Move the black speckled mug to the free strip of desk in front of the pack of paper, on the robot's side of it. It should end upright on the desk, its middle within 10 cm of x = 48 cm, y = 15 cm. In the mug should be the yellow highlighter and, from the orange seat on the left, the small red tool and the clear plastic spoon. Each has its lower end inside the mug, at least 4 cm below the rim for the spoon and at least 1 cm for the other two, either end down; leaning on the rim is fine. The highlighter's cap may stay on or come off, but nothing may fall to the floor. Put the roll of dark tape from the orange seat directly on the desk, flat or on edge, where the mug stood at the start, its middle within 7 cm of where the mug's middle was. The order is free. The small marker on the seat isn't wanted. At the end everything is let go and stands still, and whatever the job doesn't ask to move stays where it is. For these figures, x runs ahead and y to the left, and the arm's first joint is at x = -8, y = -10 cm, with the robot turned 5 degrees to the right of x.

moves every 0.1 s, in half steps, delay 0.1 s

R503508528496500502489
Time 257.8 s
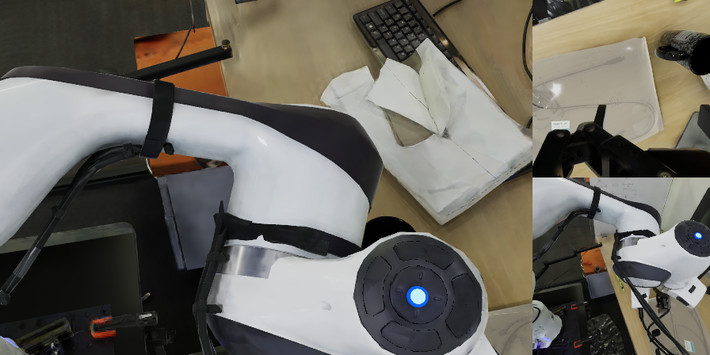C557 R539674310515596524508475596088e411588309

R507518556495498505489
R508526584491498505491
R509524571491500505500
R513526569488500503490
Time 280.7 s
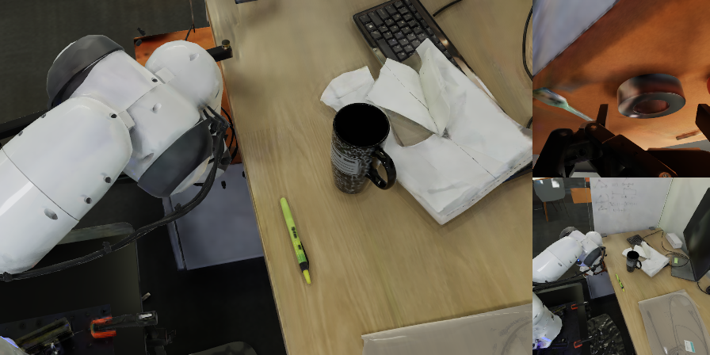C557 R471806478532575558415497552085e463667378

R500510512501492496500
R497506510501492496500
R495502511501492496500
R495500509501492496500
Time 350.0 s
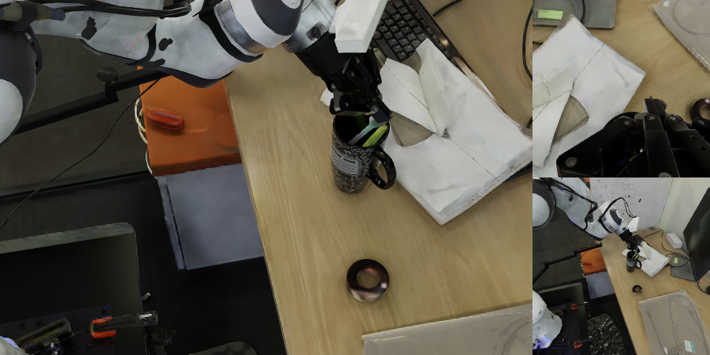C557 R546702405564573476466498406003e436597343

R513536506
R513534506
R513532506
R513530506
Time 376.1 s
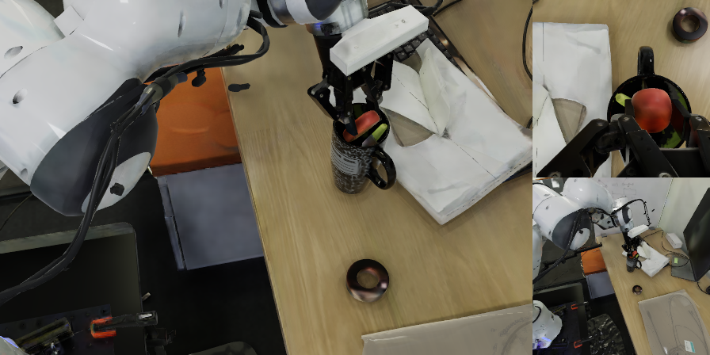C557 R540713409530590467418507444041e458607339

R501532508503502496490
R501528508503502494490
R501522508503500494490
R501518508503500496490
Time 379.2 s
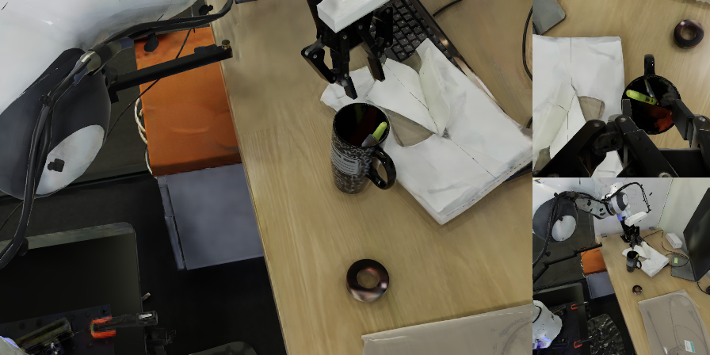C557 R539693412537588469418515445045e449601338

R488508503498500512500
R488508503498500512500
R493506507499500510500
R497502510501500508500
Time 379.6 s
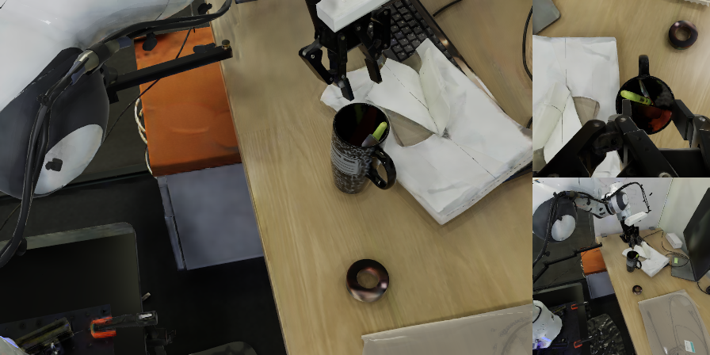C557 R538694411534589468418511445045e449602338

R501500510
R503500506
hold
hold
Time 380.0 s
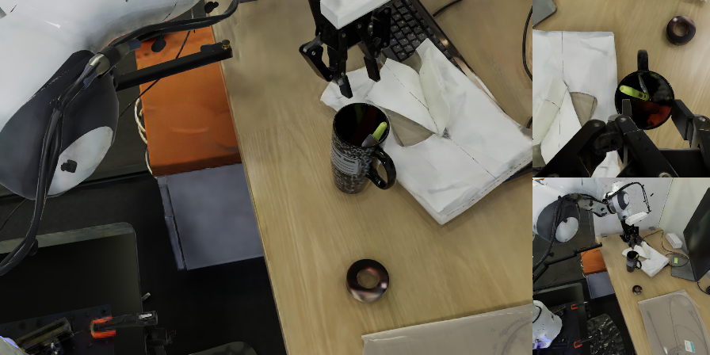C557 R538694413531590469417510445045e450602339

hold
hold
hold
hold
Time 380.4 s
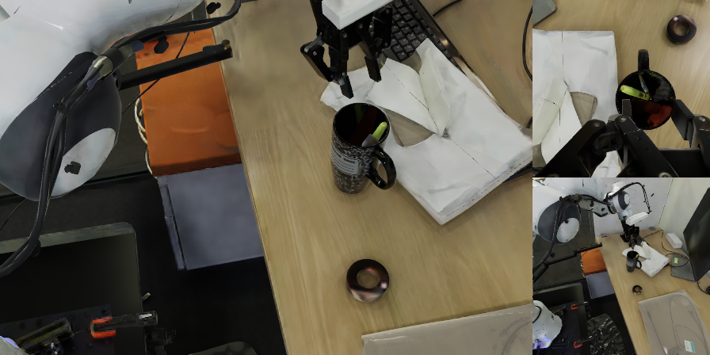C557 R538695413531590469417510445045e450603339

hold
hold
hold
hold
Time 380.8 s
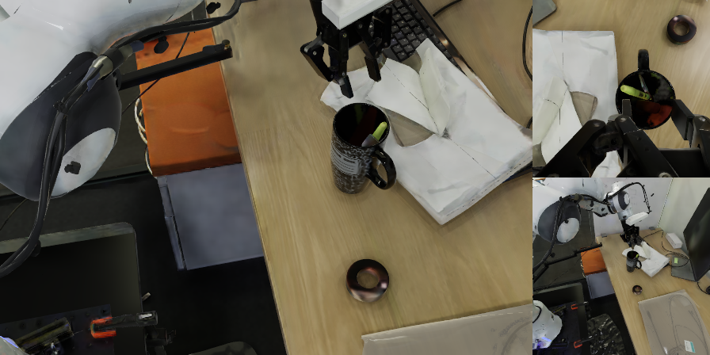C557 R538695413531590469417510445045e450603339

hold
hold
hold
hold
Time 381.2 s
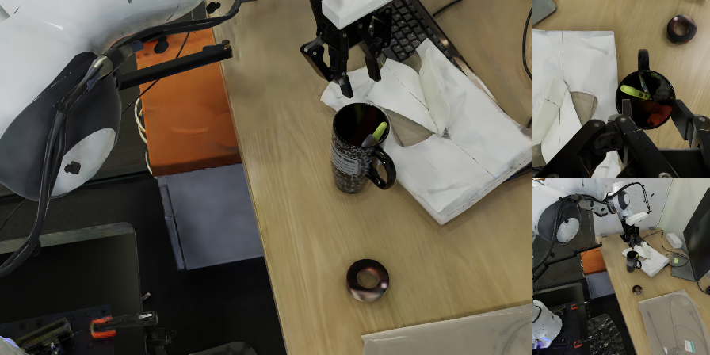C557 R538695413531590469417510445045e450603339

done
